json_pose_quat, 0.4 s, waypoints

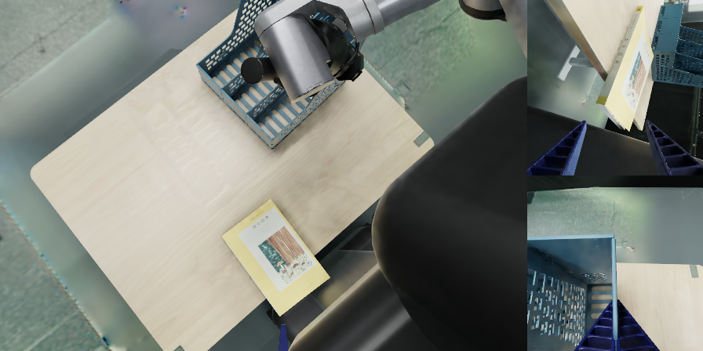R 348 -277 234, 4 -64 -77, -100 -6 0, 3. L 6 174 43, 70 -59 -41, 31 -26 91, 66. Camera 170 86 978, 13 -11 -99, -65 -76 0
{"right": {"position": [0.348, -0.277, 0.234], "rotation": [0.233, 0.684, -0.646, 0.246], "gripper": 0.003}, "left": {"position": [0.006, 0.174, 0.043], "rotation": [0.494, 0.759, 0.355, 0.231], "gripper": 0.066}}

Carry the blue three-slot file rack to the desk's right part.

{"right": {"position": [0.348, -0.279, 0.235], "rotation": [0.235, 0.681, -0.648, 0.247], "gripper": 0.000}, "left": {"position": [0.004, 0.170, 0.026], "rotation": [0.493, 0.761, 0.353, 0.230]}}
